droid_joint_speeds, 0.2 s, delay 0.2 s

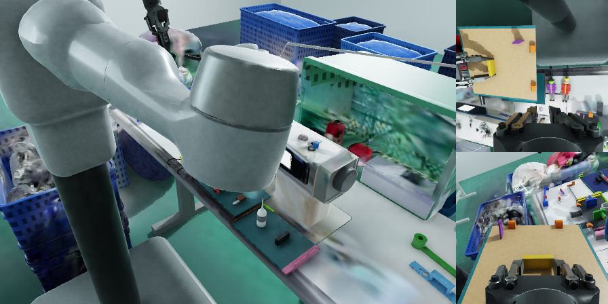R joints 58 5 -107 131 68 -28 -40, 259 -65 275, -5 77 -63, 95 -15 -27, 46. L joints 123 24 -109 -126 -15 -33 72, 325 122 378, 2 -38 -93, 4 93 -38, 21. Camera -124 -763 711, 50 65 -58, 80 -61 0

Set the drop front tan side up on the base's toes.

[-0.04, 0.29, 0.10, -0.03, 0.20, 0.07, 0.18, 1.00, 0.01, -0.01, -0.01, 0.00, 0.00, 0.00, 0.00, 0.77]
